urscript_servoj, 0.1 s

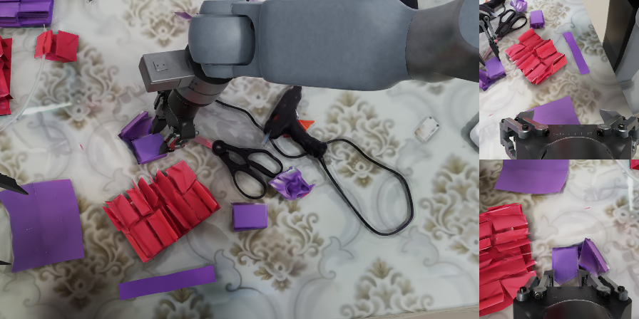R joints 31 78 -90 75 57 -21 -38, 464 116 24, -10 41 -91, 97 24 0, 34. L joints -71 -4 115 -104 -28 -3 75, 315 309 126, -11 -49 -86, -98 22 0, 99. Camera 107 19 925, 33 -4 -94, -11 -99 0
servoj([0.5378, 1.3689, -1.5681, 1.3171, 0.9902, -0.3738, -0.6701]) # right
rq_move(171) # right
servoj([-1.2421, -0.0629, 2.0067, -1.8227, -0.4971, -0.0541, 1.3040]) # left
rq_move(9) # left

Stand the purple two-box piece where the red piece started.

servoj([0.5363, 1.3664, -1.5651, 1.3207, 0.9927, -0.3815, -0.6641]) # right
rq_move(121) # right
rq_move(8) # left
